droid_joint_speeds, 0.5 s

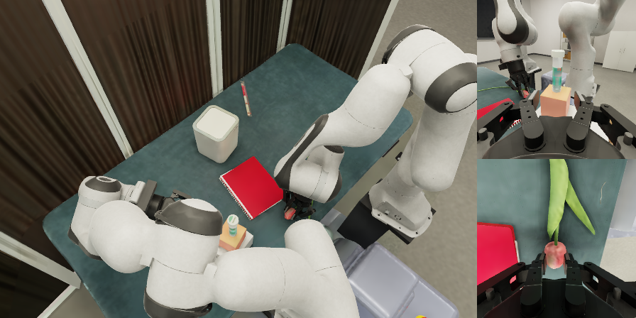R joints 25 14 36 -152 119 179 -13, 204 54 31, 1 33 -94, -100 3 1, 25. L joints 61 48 -43 -99 1 59 104, 347 347 201, -81 -56 -18, -57 82 1, 56. Camera 1 499 1107, 39 -36 -85, -68 -74 0

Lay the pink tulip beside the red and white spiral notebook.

[0.01, -0.01, 0.00, -0.01, -0.01, -0.01, 0.02, 0.33, 0.00, 0.00, 0.00, 0.00, 0.00, 0.00, 0.00, 0.34]
